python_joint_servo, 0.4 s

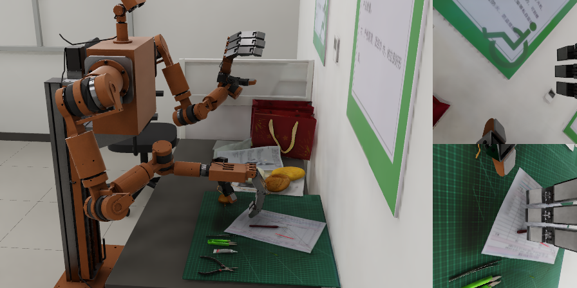R joints 109 -81 -142 -100 -56 56 63, 430 -133 43, -12 4 -99, -64 76 11, 54, tips -134 -49 134, -154 -111 131, -133 -141 129, -108 -166 116. L joints -113 -96 -158 96 -127 -122 -66, 460 401 409, 93 2 -38, 38 -2 92, 121, tips -131 38 143, -217 178 106, -191 209 105, -162 233 93. Camera 517 -1776 866, -10 93 -34, 99 10 0
right.servo_j([1.897, -1.421, -2.470, -1.746, -0.984, 0.969, 1.095])
right.gripper.move(0.054)
right.move_thumb(-0.134, -0.049, 0.134)
right.move_index(-0.154, -0.111, 0.131)
right.move_middle(-0.133, -0.141, 0.129)
right.move_ring(-0.108, -0.166, 0.116)
left.servo_j([-1.971, -1.671, -2.749, 1.672, -2.212, -2.122, -1.155])
left.gripper.move(0.121)
left.move_thumb(-0.131, 0.038, 0.143)
left.move_index(-0.217, 0.178, 0.106)
left.move_middle(-0.191, 0.209, 0.105)
left.move_ring(-0.162, 0.233, 0.093)

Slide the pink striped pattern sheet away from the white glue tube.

right.servo_j([1.900, -1.512, -2.464, -1.675, -1.104, 1.086, 1.105])
right.gripper.move(0.059)
right.move_thumb(-0.134, -0.048, 0.135)
right.move_index(-0.160, -0.116, 0.131)
right.move_middle(-0.138, -0.145, 0.129)
right.move_ring(-0.114, -0.170, 0.116)
left.servo_j([-1.974, -1.661, -2.750, 1.667, -2.213, -2.122, -1.157])
left.move_thumb(-0.132, 0.038, 0.143)
left.move_index(-0.216, 0.178, 0.107)
left.move_middle(-0.191, 0.208, 0.106)
